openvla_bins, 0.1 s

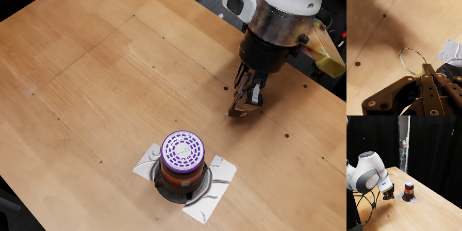R 115 -9 597, -20 70 69, -8 69 -72, 1. Camera 597, 0 -46 -89

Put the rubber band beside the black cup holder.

127 129 128 126 129 130 0
